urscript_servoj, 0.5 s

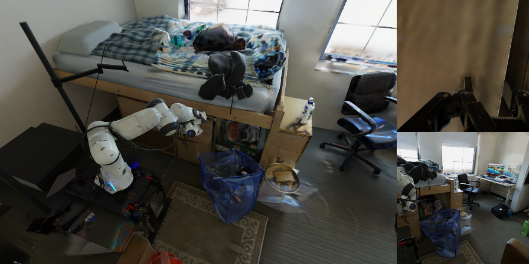R joints 48 79 31 -72 109 152 -76, 792 -177 697, 90 26 -35, 34 10 93, 43. Camera -462 -648 1799, 69 24 -69, 33 -94 0
servoj([0.8415, 1.3867, 0.5457, -1.2598, 1.9101, 2.6609, -1.3280])
rq_move(132)

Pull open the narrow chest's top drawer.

servoj([0.7092, 1.2668, 0.5311, -1.5821, 2.0384, 2.6139, -1.5364])
rq_move(133)
